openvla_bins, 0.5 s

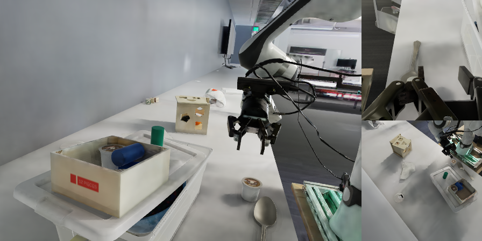R 171 65 555, -30 63 -72, -95 -16 26, 52. Camera 341, 7 -95 -29

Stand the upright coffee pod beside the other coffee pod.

80 100 92 169 101 100 106
